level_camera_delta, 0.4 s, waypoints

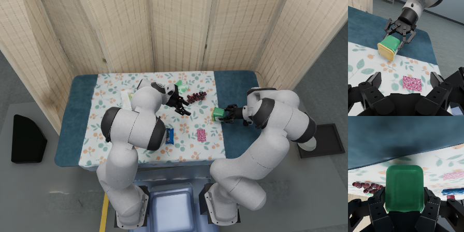R 322 1190 677, -76 59 27, -34 -1 -94, 60. L 94 1069 643, 83 55 -14, 6 -32 -94, 85. Camera 1264, 1 87 49, 100 -1 0

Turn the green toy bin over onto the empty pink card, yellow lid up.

R518504495513500533479 L528500526514511483501
